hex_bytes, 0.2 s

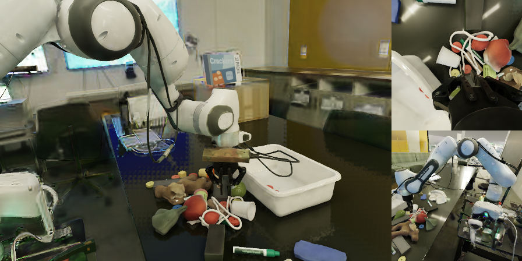R 72 461 774, -2 100 -2, -98 -1 19, 25. Camera 528, -2 30 95, 100 7 0

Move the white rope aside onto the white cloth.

8048018727F4800805B8A
